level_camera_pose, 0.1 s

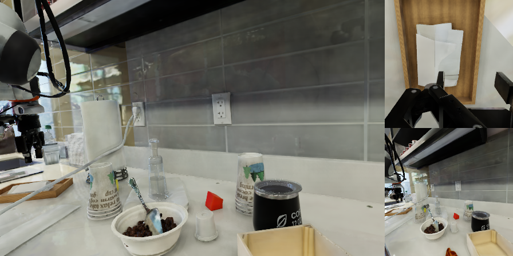R -615 154 849, 2 100 2, -12 -2 99, 68. Camera 276, -1 9 100, 100 7 0
R346539462502600502488498599068

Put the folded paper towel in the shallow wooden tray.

R345529461500600500488500599088
